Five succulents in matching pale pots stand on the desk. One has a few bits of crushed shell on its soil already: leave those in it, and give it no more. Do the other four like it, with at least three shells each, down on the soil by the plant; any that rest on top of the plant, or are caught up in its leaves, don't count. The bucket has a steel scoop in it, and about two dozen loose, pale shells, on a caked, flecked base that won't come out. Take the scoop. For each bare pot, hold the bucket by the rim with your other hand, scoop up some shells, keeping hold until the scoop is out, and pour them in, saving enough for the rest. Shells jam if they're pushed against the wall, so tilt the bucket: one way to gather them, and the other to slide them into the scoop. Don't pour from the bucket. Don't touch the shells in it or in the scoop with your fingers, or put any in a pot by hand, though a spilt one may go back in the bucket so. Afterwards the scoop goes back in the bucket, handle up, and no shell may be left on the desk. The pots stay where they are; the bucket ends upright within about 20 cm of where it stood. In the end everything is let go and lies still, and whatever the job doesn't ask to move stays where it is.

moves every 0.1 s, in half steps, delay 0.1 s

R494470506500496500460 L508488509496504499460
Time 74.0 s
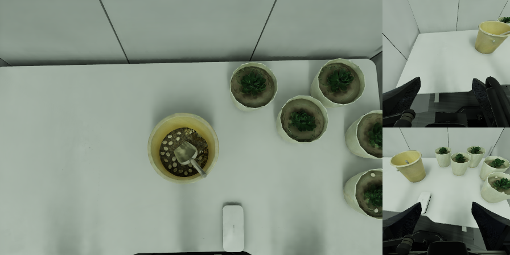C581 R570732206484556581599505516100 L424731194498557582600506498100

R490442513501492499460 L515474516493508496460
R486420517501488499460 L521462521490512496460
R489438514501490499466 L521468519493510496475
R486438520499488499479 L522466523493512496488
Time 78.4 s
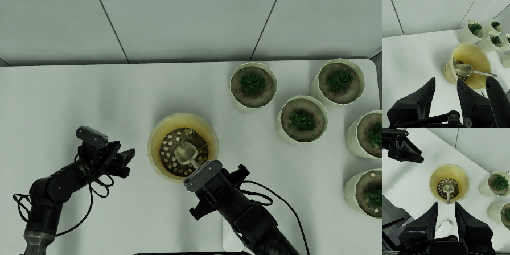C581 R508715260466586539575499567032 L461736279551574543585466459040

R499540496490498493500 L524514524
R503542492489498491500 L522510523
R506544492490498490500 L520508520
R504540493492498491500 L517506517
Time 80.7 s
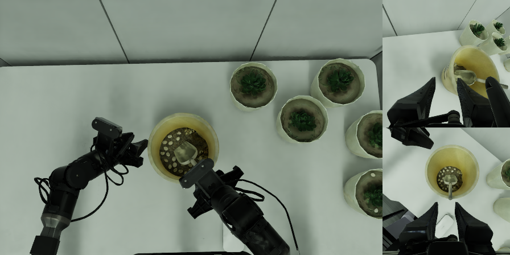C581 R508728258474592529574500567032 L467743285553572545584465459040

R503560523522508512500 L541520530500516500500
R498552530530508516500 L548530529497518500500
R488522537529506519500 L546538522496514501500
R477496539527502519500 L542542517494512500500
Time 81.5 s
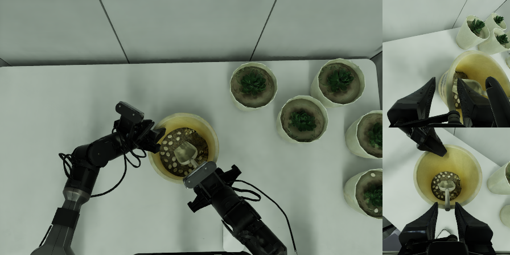C581 R507742263468585543576496564032 L479752294557572539579465450040

R490522521 L513518507
R494518517501502501500 L507512504500498500500
R496514513 L504510504
R497512511501502501500 L503508503
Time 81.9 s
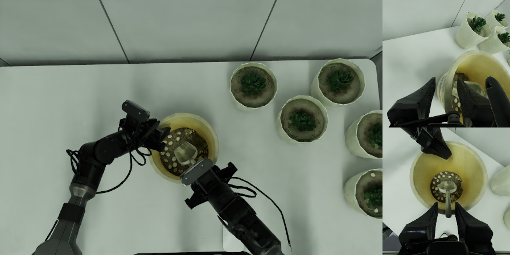C581 R506746264469585542576496565032 L481754296557572539579465449040

R496510513501500501500 L504510501
R496510513503500500500 L504510501
R497512511 L501508501
R498510510
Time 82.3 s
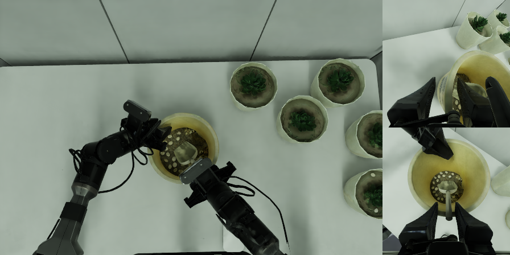C581 R505748265468585542576496565032 L482756296557573539579465450040

R500508508
R501506507
R503506506
R503506506
R501506507
R501506504
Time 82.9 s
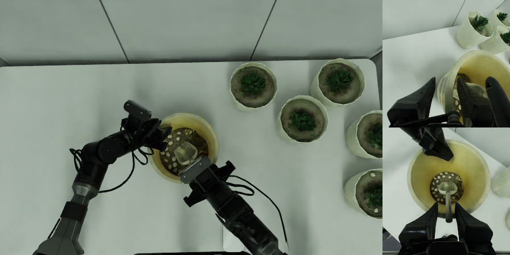C581 R505748265468585542576496565032 L482756296557573539579465450040

R503504503
R503504503
R504502501
R503502500
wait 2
R503502500499500499468 L500500500500498500460
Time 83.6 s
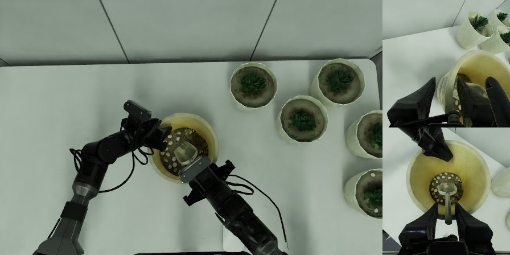C581 R505749266468585543576496565032 L482756296557573539579465450040

R503502500499500499468 L500500500500498500460
R503498500499500499484 L500500500500498500476
R501498499499500499490 L493506501501502504489
R500498497497500500490 L493504501501502504489
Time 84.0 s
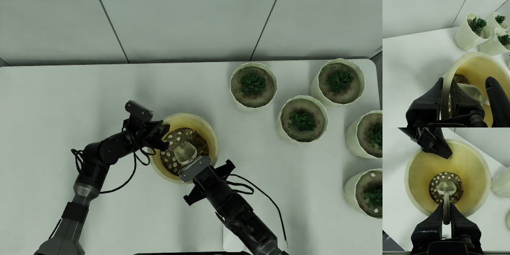C581 R505749266469585543576496564011 L483756296558572539579463451012

R499498499499500501490 L493504501503502503489
L496504501
L496504501
L496504501
L496504501
L496504501
L496502501
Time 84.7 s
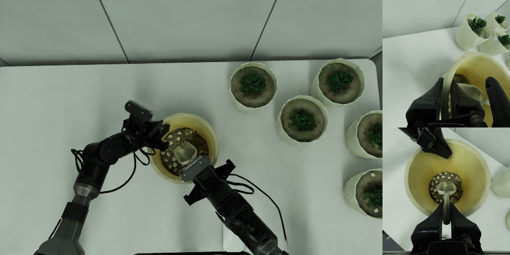C581 R505749266468585542576496565011 L483756296558572539579463451012

L496502501
L497502500
hold
hold
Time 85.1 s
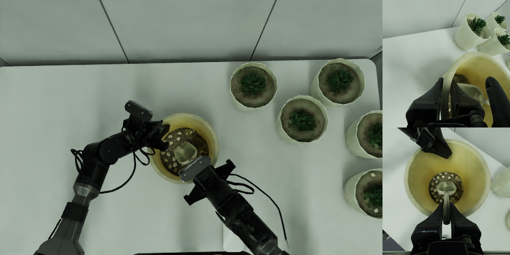C581 R505749266469585542576496564011 L483756296558572539579463451012

hold
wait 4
R501472504497498497490 L500486503
R503446509493494496490 L501468504501500499490
R501422510494492497490 L500448503
